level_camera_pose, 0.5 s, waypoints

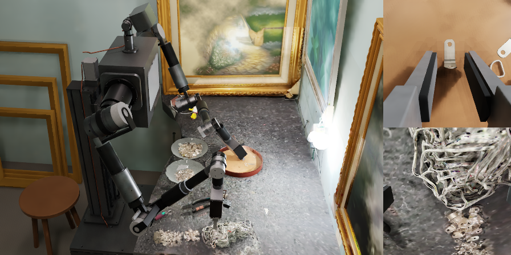R 94 1203 1141, -1 100 0, -10 0 -99, 82. L 242 1265 1597, 46 85 26, 49 0 -87, 19. Camera 1287, 0 56 83, 100 0 0
R523801535499600500490500401082 L560816649546585526549500413019

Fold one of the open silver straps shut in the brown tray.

L560816649546585526549500413000
